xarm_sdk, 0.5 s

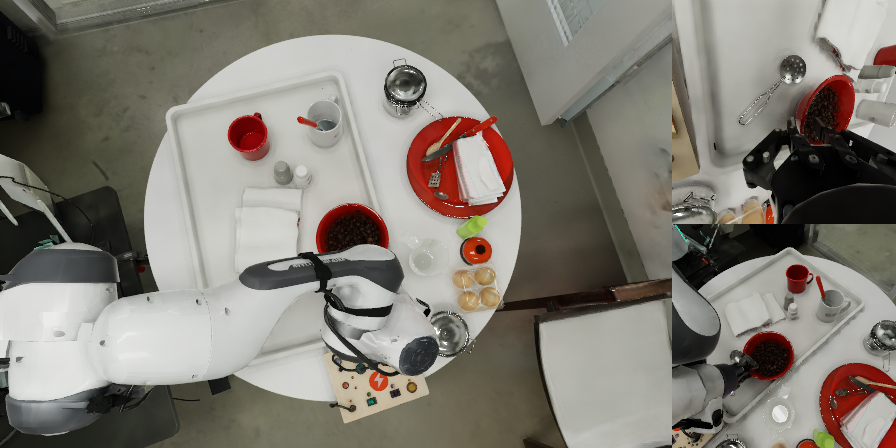R 685 -135 60, -2 51 -86, 0 86 51, 32. Camera 595 -213 1032, 7 20 -98, 94 -35 0
arm.set_servo_cartesian([684.8, -135.0, 59.7, 149.3, -0.7, -179.3])
arm.set_gripper_position(322)

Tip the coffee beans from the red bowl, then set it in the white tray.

arm.set_servo_cartesian([687.6, -129.5, 47.3, 149.9, -0.1, -180.2])
